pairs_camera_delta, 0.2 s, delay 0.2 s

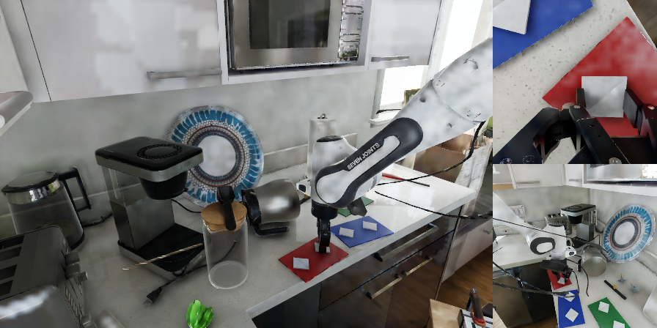R 233 250 847, 5 92 38, -17 38 -91, 43. Camera 576, -3 -92 -38

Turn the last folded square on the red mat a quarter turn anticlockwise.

position x=-4 y=-1 z=+0 rotation rx=-0.1 ry=-0.4 rz=+0.7 grip=-1
